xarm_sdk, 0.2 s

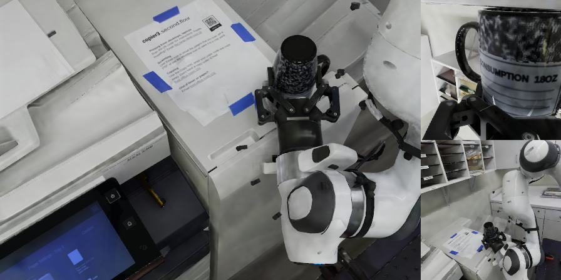R 501 -33 89, 78 -61 14, 62 79 -3, 83. Camera 194 413 780, 37 -30 -88, -63 -77 0
arm.set_servo_cartesian([501.5, -33.2, 88.6, -11.3, 82.1, -49.3])
arm.set_gripper_position(807)

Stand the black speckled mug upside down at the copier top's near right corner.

arm.set_servo_cartesian([503.2, -32.0, 77.9, -19.8, 82.8, -58.5])
arm.set_gripper_position(412)
